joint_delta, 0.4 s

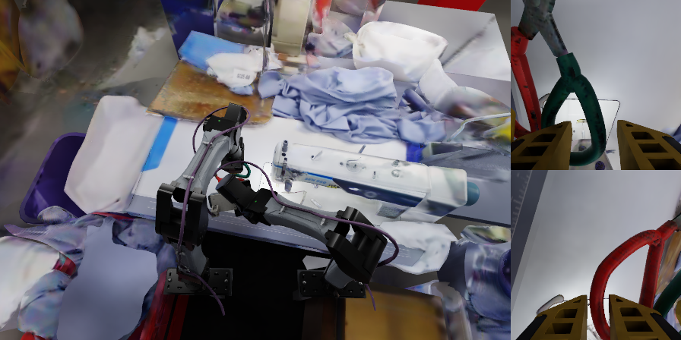R joints 57 94 60 -23 19 -56, 265 97 199, 55 26 -80, 77 21 60, 13. L joints -16 103 89 -67 3 -106, 355 102 240, 15 -9 -98, 99 1 15, 32. Camera -84 41 1045, 46 0 -89, 2 -100 1

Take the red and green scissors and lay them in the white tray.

R501500500497501500487 L503490497506504497468
